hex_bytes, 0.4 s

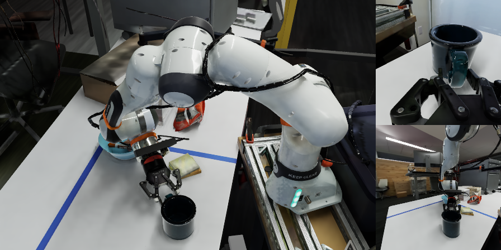R -58 947 701, 41 37 -83, -90 1 -44, 51. Camera 987, 0 66 75, 100 0 0

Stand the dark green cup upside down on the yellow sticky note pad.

8037FE7F98008008006B7
